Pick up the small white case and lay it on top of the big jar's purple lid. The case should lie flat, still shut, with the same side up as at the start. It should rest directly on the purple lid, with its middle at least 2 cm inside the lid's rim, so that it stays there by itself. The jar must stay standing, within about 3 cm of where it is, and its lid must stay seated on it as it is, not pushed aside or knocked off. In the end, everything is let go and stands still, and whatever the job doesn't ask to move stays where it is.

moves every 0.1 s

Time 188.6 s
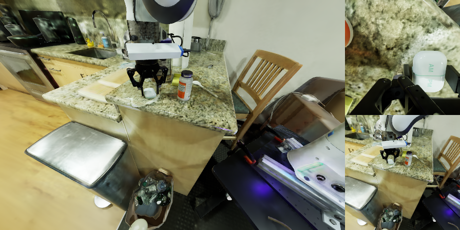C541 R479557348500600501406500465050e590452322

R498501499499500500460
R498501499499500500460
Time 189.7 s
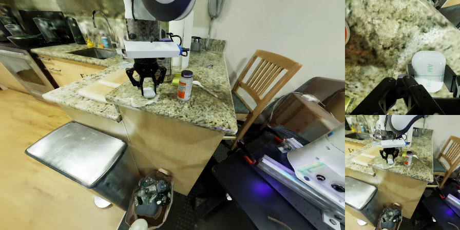C541 R478555347499600500406499466045e590452323

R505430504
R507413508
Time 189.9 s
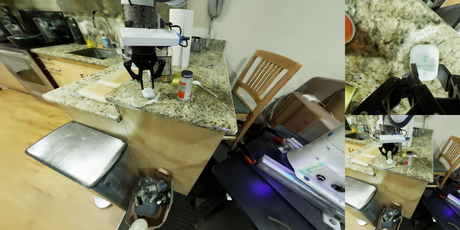C541 R477547348499600500406499466030e591451322

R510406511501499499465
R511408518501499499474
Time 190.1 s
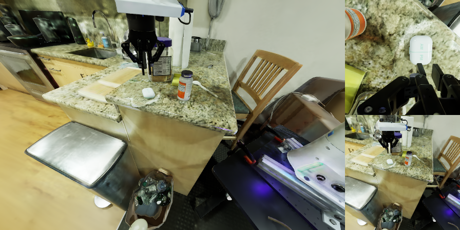C541 R478533350499600500406499467013e593449320

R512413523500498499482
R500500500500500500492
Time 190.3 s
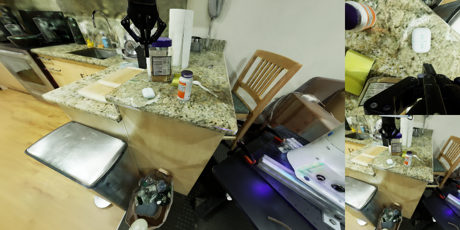C541 R478521353498600500406499467000e594448320

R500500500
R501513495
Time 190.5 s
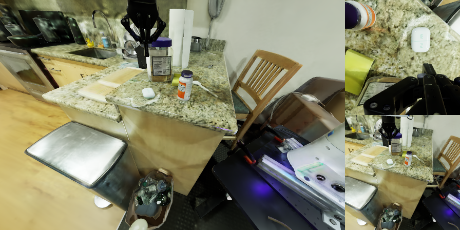C541 R478524352499600499406499466000e594448320

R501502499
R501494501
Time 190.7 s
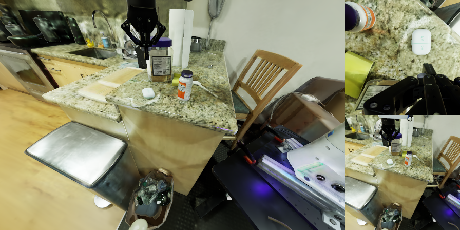C541 R478525352500600499406499466000e593449321

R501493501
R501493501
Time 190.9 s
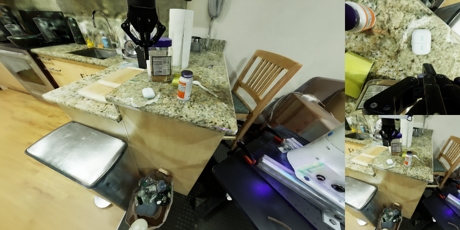C541 R478525352500600499406499466000e593449321

R501500498502500501540
R500508496502500501540
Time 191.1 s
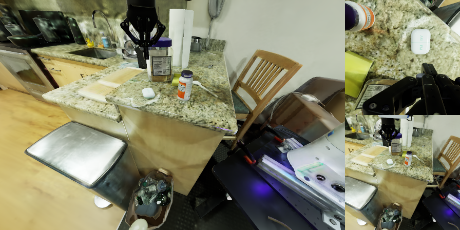C541 R478525352499600499406499466007e593449320

R501523492502499500540
R502537490503499500540
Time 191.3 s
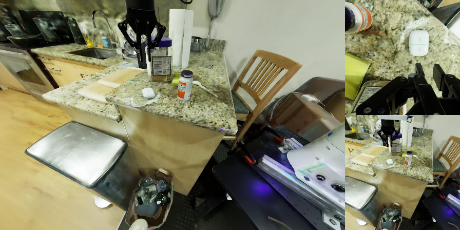C541 R477527350499600499406498465026e593449320

R503548490503499500540
R503553492503500499540
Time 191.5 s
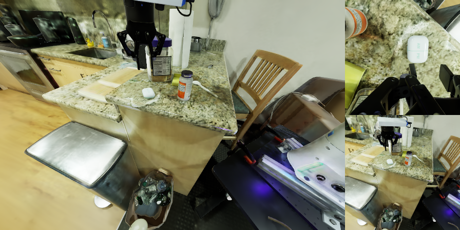C541 R477534348498600498407498464044e593449320

R504553496503500499540
R503551499504500499539
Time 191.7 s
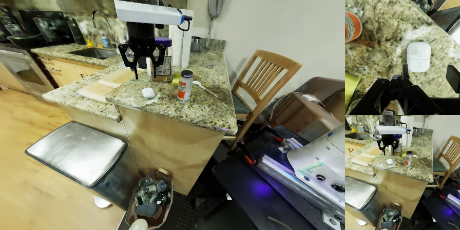C541 R477542347499600498407498464062e592450321

R503545502504501500530
R503540504504501500521
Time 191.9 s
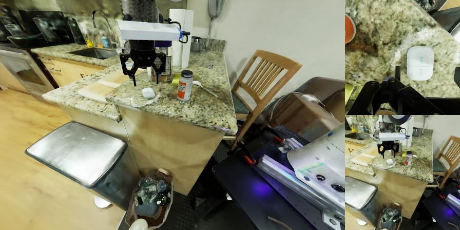C541 R477549346499600498407498464080e590451321

R504530504504501500511
R504523505504501499500
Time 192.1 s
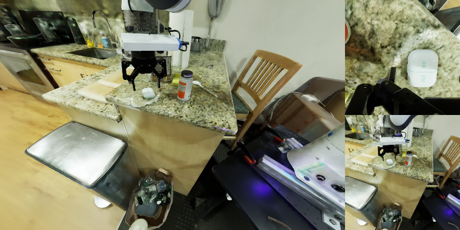C541 R477553346499600498407498464087e590452322

R503513504504501499500
R502507504504501500500
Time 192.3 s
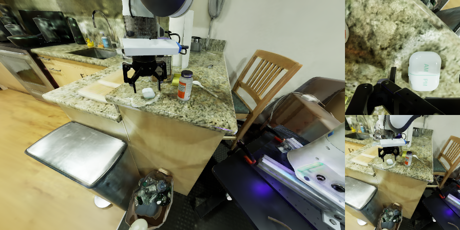C541 R477555346499600498407499464087e589452322

R502504504504500500500
R503503504504500500500
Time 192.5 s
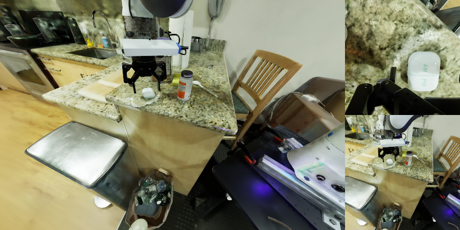C541 R477555346499600499407498464087e589453322

R503503504503500500500
R503503504503500500500
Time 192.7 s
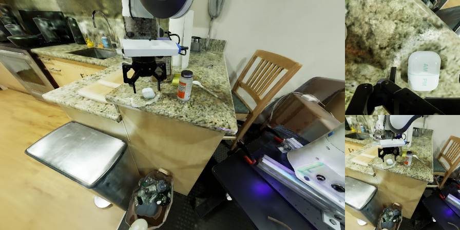C541 R477556347499600499407499464087e589453322

R504502504503501499500
R503501502
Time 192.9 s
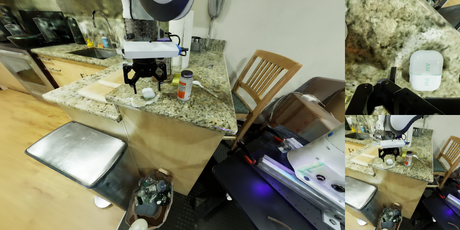C541 R477556347499600501407500464087e589453322

R502499501
R502498500
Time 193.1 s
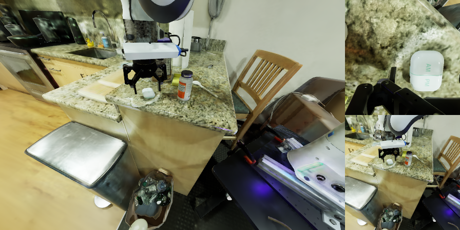C541 R477556347500600501407500464087e589453322

R502498500
R502498501
R502498500
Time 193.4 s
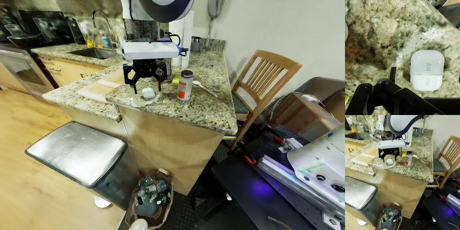C541 R478556347500600502406500465087e589452322

hold
hold
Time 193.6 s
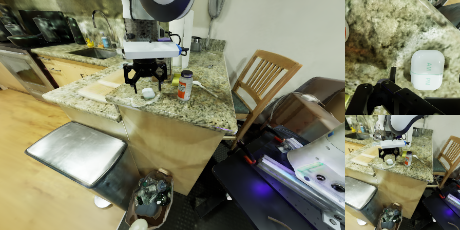C541 R478556347499600502406500465087e589452322

hold
hold
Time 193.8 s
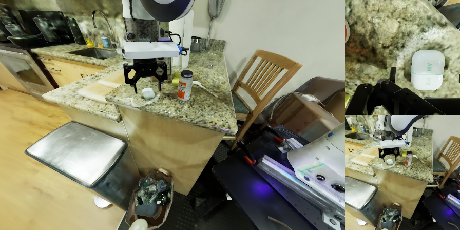C541 R478556347500600502406500465087e589452321

hold
hold
R500503500499499500487
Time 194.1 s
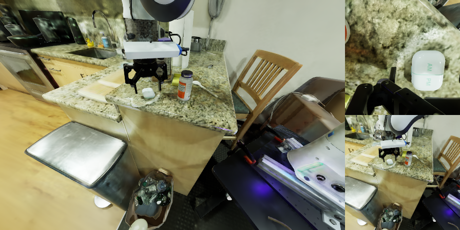C541 R478556347500600502406500465086e589452321

R500505499498499500487
R500505499498499500460
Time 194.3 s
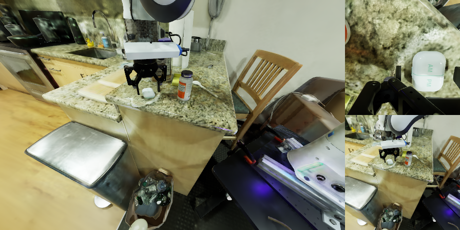C541 R478556347500600502407501465074e589452321

R499504500498499500460
R498503500498499500460
